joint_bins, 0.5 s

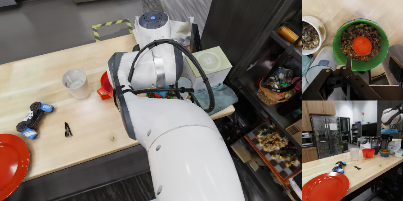R joints -15 -17 3 -131 -3 120 35, 474 -112 128, 8 -9 -99, 72 70 -1, 63. Camera 96 49 773, 43 -16 -89, -33 -94 1

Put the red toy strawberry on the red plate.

126 136 128 115 127 149 127 183
